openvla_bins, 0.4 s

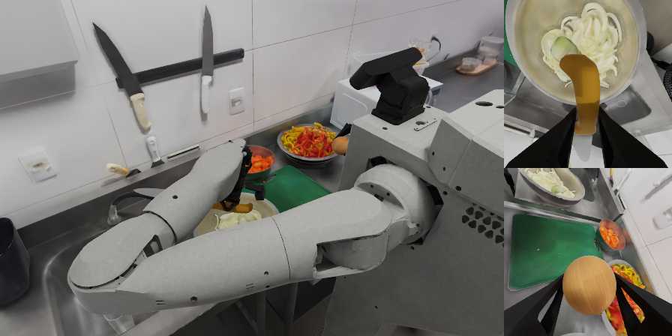R 357 -89 1220, -80 48 36, -35 -86 37, 74. L -76 116 979, -18 73 66, -17 64 -75, 33. Camera 1140, -1 -79 -62

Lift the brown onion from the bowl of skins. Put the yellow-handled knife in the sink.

79 142 105 154 114 137 95 60 159 114 117 119 99 0
